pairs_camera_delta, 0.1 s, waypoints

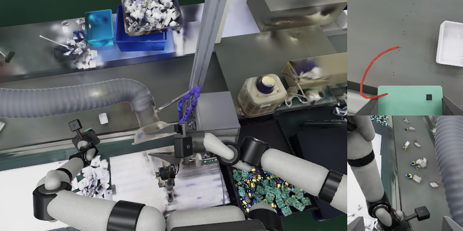R -55 73 579, -99 6 15, -6 -100 1, 49. L -403 81 1069, -21 -37 90, 91 -40 4, 37. Camera 1063, 0 -44 -90

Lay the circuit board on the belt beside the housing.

R: position x=+0 y=+0 z=+0 rotation rx=-0.2 ry=+0.3 rz=+0.2 grip=+2 | L: position x=+1 y=-10 z=+21 rotation rx=-0.1 ry=+1.5 rz=+0.0 grip=-37
